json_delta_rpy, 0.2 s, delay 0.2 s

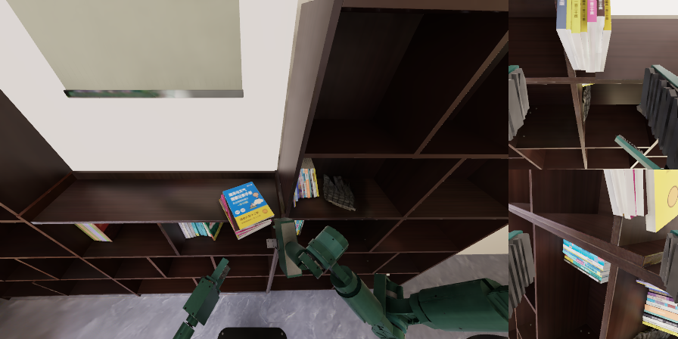R 378 -94 501, 62 9 -78, 78 11 62, 64. L 301 102 427, 89 -46 -1, 0 -1 100, 60. Base. Camera 57 -2 1117, 75 0 -66, 0 -100 1

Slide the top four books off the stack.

{"left": {"grip": 0.73}, "base": {"forward": 1.3, "left": 0.2, "turn_left": 0.0}}
